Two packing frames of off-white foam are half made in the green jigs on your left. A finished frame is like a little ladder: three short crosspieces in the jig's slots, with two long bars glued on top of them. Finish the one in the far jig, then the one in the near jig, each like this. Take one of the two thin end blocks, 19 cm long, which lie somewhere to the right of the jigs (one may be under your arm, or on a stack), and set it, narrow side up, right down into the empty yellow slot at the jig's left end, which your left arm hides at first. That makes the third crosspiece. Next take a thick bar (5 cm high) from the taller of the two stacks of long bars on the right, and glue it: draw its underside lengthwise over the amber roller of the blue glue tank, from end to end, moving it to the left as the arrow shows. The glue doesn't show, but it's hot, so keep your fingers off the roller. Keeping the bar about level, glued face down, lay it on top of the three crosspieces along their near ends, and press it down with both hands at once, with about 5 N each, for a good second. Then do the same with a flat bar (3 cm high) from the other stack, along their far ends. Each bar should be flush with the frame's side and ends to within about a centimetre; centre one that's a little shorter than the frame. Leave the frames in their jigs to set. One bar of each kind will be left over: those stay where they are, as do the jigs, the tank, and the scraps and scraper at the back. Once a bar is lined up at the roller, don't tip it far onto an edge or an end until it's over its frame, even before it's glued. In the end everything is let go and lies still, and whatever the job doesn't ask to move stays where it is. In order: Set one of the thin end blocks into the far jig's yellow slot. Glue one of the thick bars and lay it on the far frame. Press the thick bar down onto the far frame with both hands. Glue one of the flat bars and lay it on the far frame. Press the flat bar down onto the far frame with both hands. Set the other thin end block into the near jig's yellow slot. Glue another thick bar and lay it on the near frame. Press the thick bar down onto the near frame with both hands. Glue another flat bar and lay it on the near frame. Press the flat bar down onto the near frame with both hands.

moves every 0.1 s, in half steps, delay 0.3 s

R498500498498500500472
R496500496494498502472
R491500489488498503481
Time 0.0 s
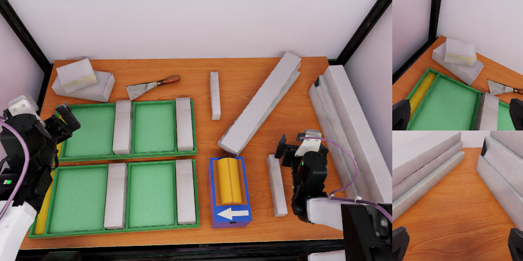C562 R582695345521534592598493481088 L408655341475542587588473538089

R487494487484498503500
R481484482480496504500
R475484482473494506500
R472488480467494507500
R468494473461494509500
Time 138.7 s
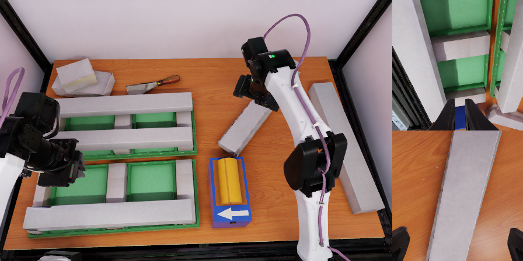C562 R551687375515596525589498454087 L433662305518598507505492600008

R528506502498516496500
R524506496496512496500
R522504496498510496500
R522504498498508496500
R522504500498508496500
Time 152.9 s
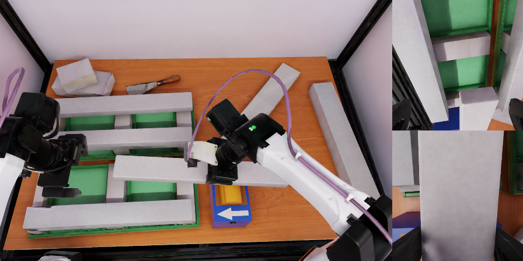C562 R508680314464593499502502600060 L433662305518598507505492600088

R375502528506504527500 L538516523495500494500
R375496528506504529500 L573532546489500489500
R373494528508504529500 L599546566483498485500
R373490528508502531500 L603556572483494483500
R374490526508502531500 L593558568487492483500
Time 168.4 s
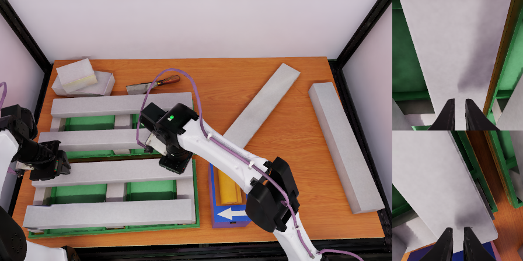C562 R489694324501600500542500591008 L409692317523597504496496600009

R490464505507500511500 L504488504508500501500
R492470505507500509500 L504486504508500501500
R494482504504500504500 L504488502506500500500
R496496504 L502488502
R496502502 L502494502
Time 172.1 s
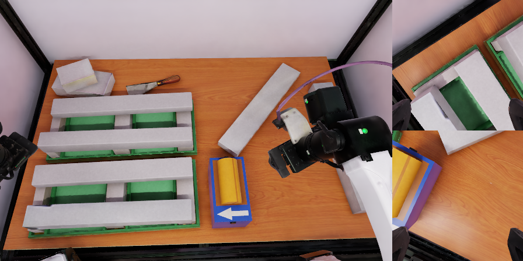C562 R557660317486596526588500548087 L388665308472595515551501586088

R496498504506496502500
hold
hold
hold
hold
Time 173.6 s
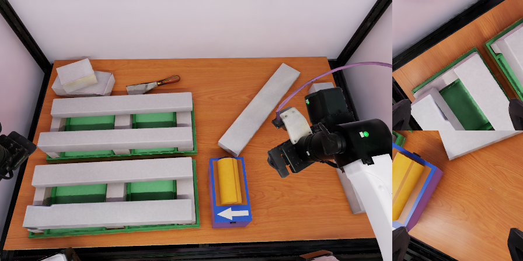C562 R556660318484594529587499550087 L388665308471594516551501586088

hold
hold
hold
hold
hold
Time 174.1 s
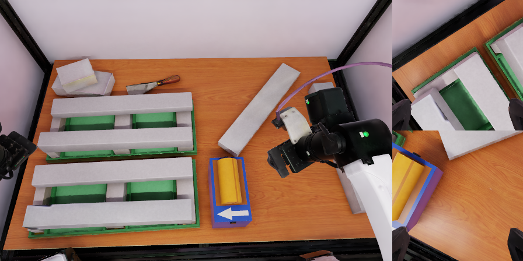C562 R556660318484594529587499550087 L388665308471594516551501586088

done
